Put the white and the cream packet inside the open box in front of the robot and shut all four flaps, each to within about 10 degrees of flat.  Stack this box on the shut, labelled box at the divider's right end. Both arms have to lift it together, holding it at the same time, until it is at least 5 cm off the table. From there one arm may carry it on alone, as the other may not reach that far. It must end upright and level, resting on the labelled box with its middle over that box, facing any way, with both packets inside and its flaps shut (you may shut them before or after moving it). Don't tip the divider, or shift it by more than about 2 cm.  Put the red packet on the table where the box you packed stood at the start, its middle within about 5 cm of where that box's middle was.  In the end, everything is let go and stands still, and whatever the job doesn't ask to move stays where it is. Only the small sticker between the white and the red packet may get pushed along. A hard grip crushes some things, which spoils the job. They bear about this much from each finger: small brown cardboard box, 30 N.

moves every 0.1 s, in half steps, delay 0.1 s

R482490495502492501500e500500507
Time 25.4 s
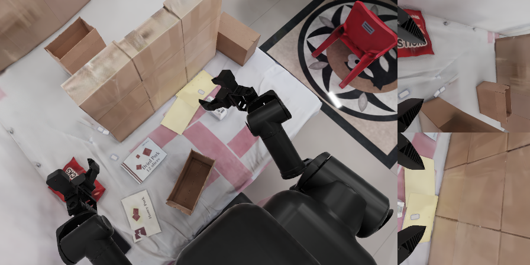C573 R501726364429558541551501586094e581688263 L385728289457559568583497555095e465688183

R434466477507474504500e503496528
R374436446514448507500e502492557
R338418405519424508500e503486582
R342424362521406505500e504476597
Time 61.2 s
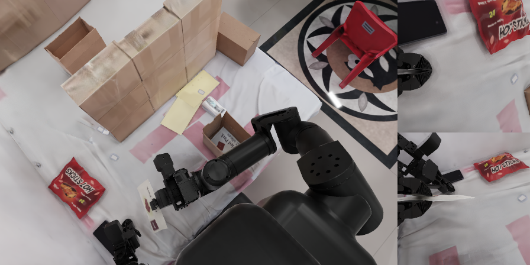C573 R461725253450583476575556535004e568672305 L426770236477584550592502540000e493684150

R565404561503488499497e564442548 L514514490
R567412562503488499497 L514514490
R575430568506488499497 L514514490
R576440570506488499497 L514514490
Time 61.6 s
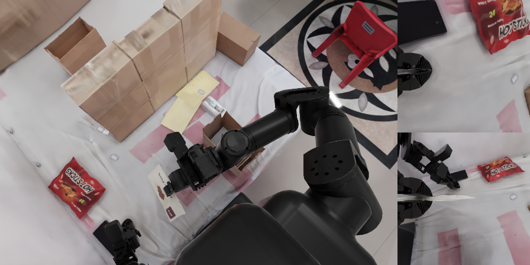C573 R475708265454584472573554543004e582659315 L426770236477584550592502540000e493684150

R584458576504490498497 L514514490
R586466580504490501497 L514514490
R594482583504490498497 L514514490
R595490584504490498497 L514514490
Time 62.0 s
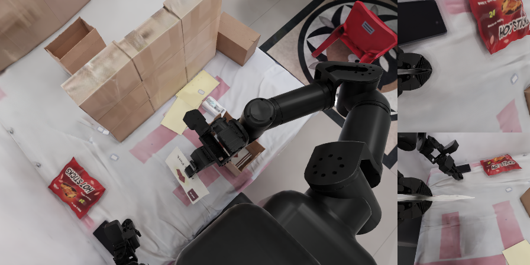C573 R493700279458585469569552550004e599639320 L426770236477584550592502540000e493684150

R598496591505492496497 L514514490
R601496590505492496497 L514514490
R599496589505492496497 L514514490
R599496589505492496497 L514514490
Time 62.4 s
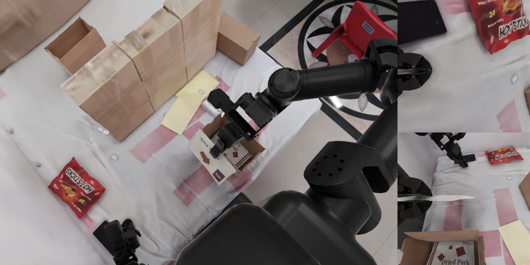C573 R514700295462587468566550556004e613618316 L426770236477584550592502540000e493684150

R593496584503492495497 L514514490
R588496581502492497497 L514514490
R562496561 L514514490
R543496544504498498497 L514514490
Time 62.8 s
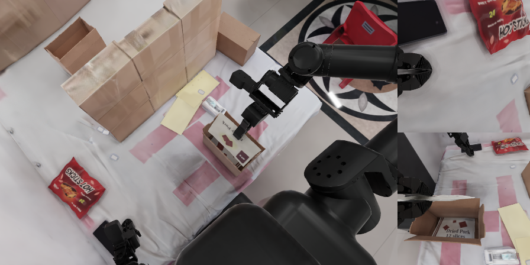C573 R532699310466588467564548561004e618608312 L426770236477584550592502540000e493684150

R519498518 L514514490
R504498508 L514514490
L514514490
L514514490
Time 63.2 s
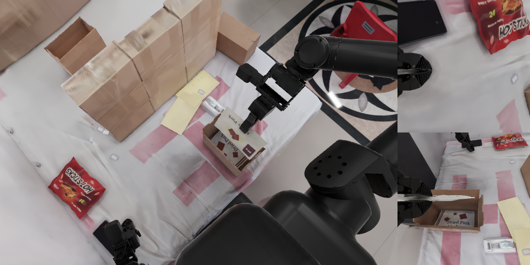C573 R536699314467589468563546562004e619606311 L426770236477584550592502540000e494684150

L514514490
L514514490
L514514490
L514514490
L514514490
L514514490
L514450490498490496500
L512384489498480496500
L499340502502476501500
L492342502502476501500e503502507
L497406505503486502500e492502502
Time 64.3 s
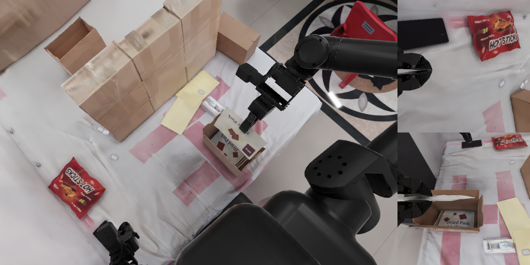C573 R536699314467589468563546562004e619606311 L428749234474586544585499552000e498684151

L493462507
hold
L498502496
L498502496
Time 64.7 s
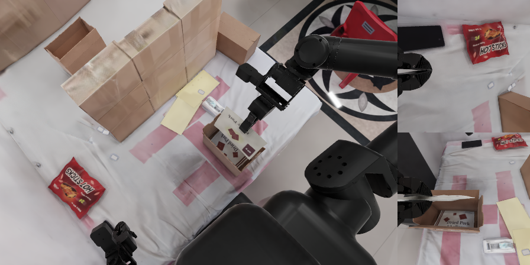C573 R536699314467589468563546562004e618606311 L428741235471585545583500555000e497684151

L499502494
L499502497
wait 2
L494502501e495502504
L482512509499498502500e488508514
L460522519498496503500e477514528
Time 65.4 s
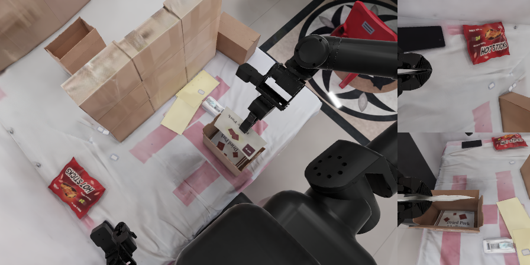C573 R536699314467589468563546562004e618606311 L427742235470585544583500555000e496684152

L444532530499494504500e468520541
L427536540502492504500e460522552
L414542545501488503500e451522566
L401540554501486506500e441520576
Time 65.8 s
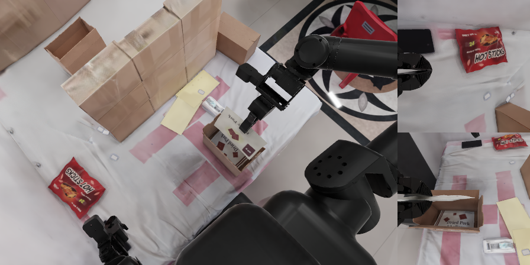C573 R536699314467589468563546562004e618606311 L415748240466584542581503559000e490688160

L397536563502486504500e436516580
L396534565502486504500e432508587
L394526571505486503500e431500588
L400518573504486501500e431492588
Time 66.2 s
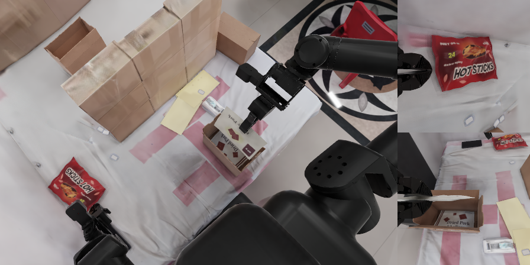C573 R536699314467589468563546562004e618606311 L394756252459582540574505567000e477690175

L406510571504486501500e429484587
L415502573506486502500e434478583
L427498569506488499500e441472576
L439492565506490499500e446468570
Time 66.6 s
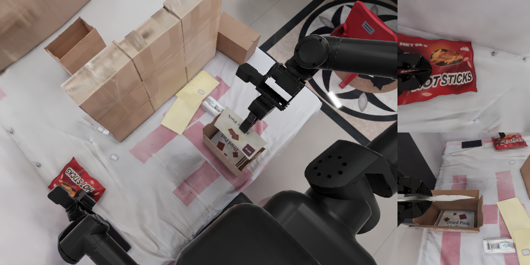C573 R536699314467589468563546562004e618606311 L376758265454581538567503574000e464687191

L449488557506492499500e454468558
L466490547504494498500e463472547
L475490536502494497500e473476537
L486492524e484484523
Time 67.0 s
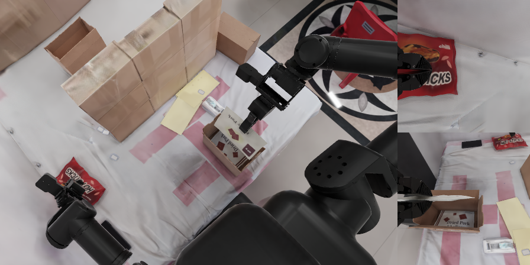C573 R536699314467589468563546562004e618606311 L366756275453580537563501578000e456682202

L495496511e494494508
L501500506
L503502502
hold
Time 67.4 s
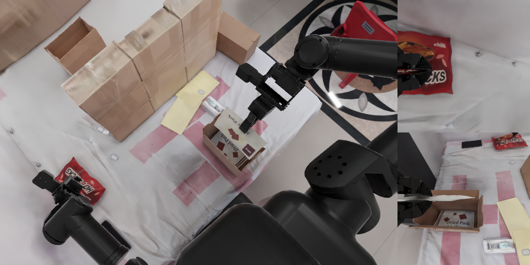C573 R536699314467589468563546562004e618606311 L365756277453580537562500578000e454680204

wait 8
R496520492501502498497
R490538486
R490564479502502494497
R491578482505502489497
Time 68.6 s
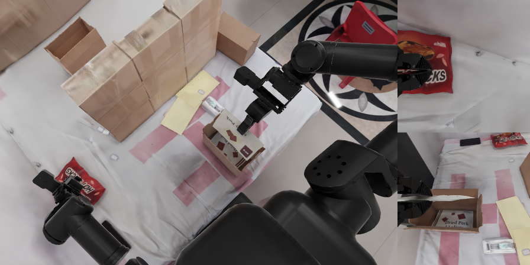C573 R534704313467589470565545562004e618609312 L365756277453580537562500578000e454680204

R491586477508500488497
R492588480508500488497
R492584480507500490497
R492580483507500490497
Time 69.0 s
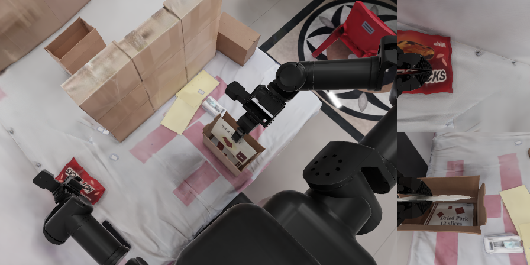C573 R532718311473593475568536564004e614617315 L365756277453580537562500578000e454680204

R494576484507500490497
R493574486507500490497
R493572486507500490497
R493570486507500490497
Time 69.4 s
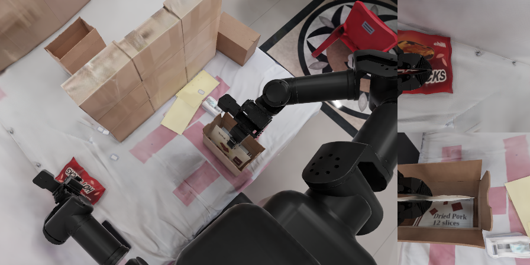C573 R530735309480596482570527566004e609630317 L365756277453580537562500578000e454680204

R495558487506500492497
R498546489504500493497
R502524494
R503510495
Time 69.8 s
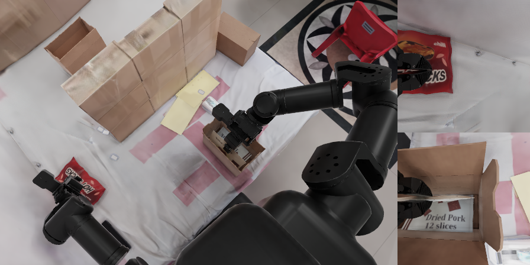C573 R528745307485598486571521567004e605639317 L365756277453580537562500578000e454680204

R503502499500500500521
R503502499500500500521
R503502499500500500518
R503502499500500500508
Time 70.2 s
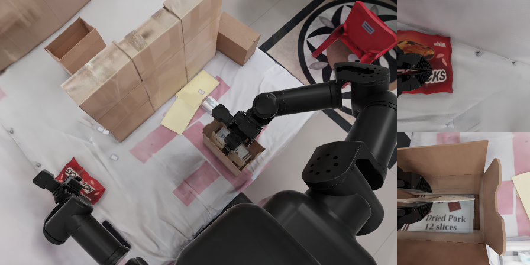C573 R528746307485598486571521567020e604639317 L365756277453580537562500578000e454680204

hold
hold
hold
hold
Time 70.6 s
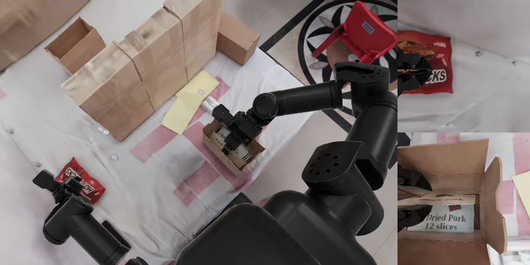C573 R528746307485598486571521567024e605639317 L365756277453580537562500578000e454680204

R504478505
R507456507
R504430515
R500416517
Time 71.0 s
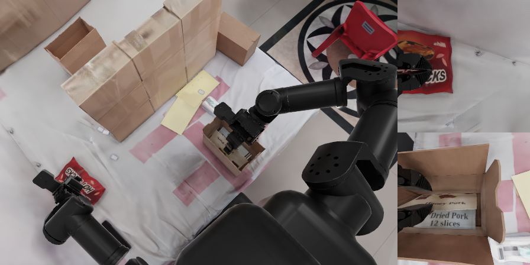C573 R530741307486598485572521567024e606635317 L365756277453580537562500578000e454680204

R492412523503500502489
R486414524503500502489
R487434520502498501488
R489452517502498501493
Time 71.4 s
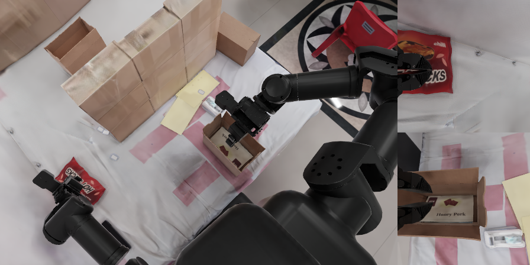C573 R530725311486598486572520567016e609627318 L365756277453580537562500578000e454680204

R493476507
R497490505
hold
hold
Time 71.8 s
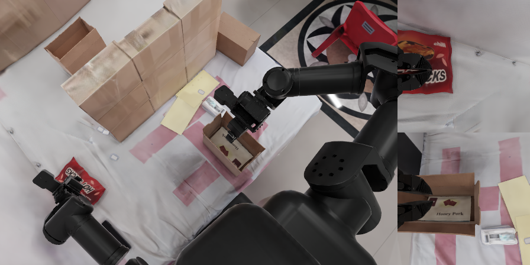C573 R529720312485598486571520567011e609626318 L365756277453580537562500578000e454680204

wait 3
R479496520498502506500
R463496537497502512500
R440494568498504521500
R427494583498506525500
R423496588496508524489
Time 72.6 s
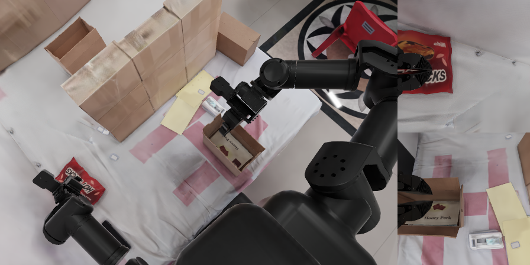C573 R520719320475595484569530566011e606628320 L365756277453580537562500578000e454680204

R428500584497506522489
R447528563500504514494
R464552543500504507500
R498552499
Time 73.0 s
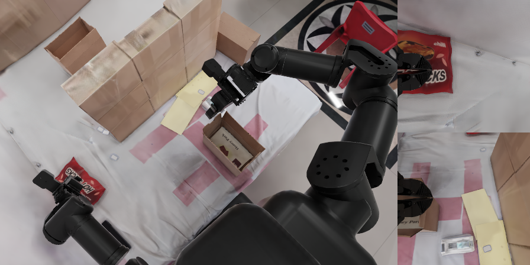C573 R507722335462591484567540563000e600634322 L365756277453580537562500578000e454680204

R530540470
R546532454
R546530449
R538536458
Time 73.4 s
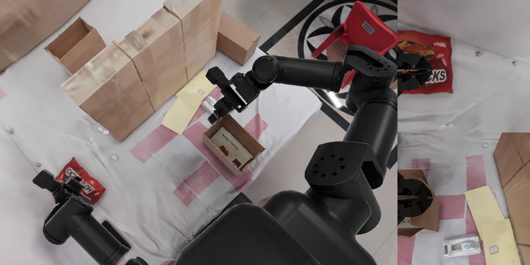C573 R511729331461590484567540562000e602635320 L365756277453580537562500578000e454680204

R530540467
R522538474
R520534477
R519494479
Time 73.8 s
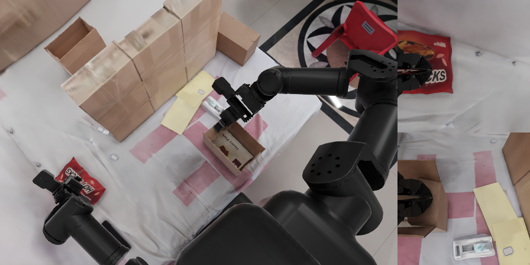C573 R516736325461591484567540563000e606633318 L365756277453580537562500578000e454680204

R521454476
R530424470
R539414456
R558440435
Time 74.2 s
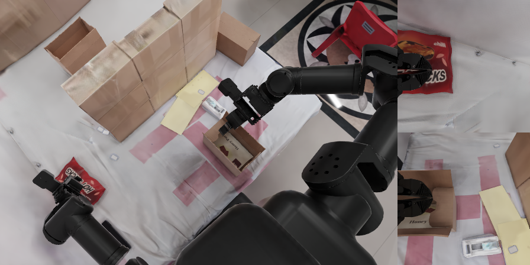C573 R522726320461591483567540562000e611624316 L365756277453580537562500578000e454680204

R572468418
R589490401
R592496396
R593498394
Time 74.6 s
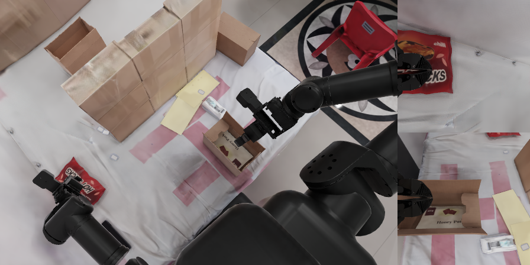C573 R536719305460591485567540563000e619604310 L365756277453580537562500578000e454680204

R592498393
R580516407
R568534421e496494502
R533548462e495532518
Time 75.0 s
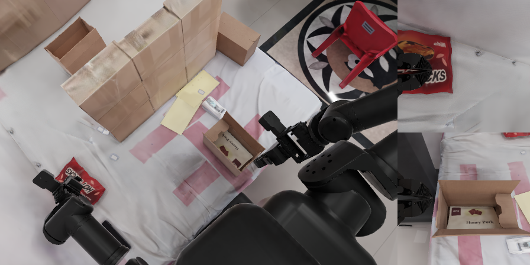C573 R550719289461591484566540564000e621592304 L365756277453580537562500578000e454680204

R502554494
R469544535
R455530552
R455530552
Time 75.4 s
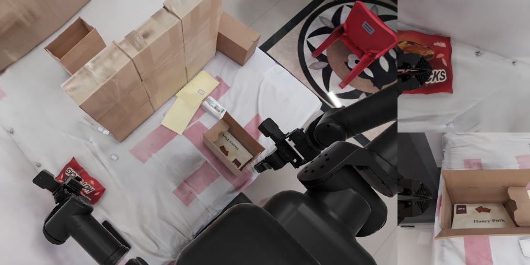C573 R551729287462591482567541562000e620602308 L365756277453580537562500578000e454680204

R466536540
R478536526
R483534522
R492492519
